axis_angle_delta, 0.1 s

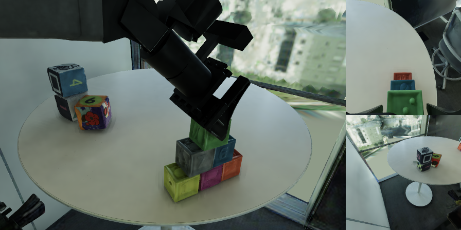R 496 -262 145, 64 -34 -69, -47 -88 0, 74. Camera 149 -409 374, 73 48 -49, 56 -83 2

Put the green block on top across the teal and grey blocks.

position: -0.8 0.5 1.9; rotation: -0.44 -0.89 -0.13 0.6; gripper: 7.4
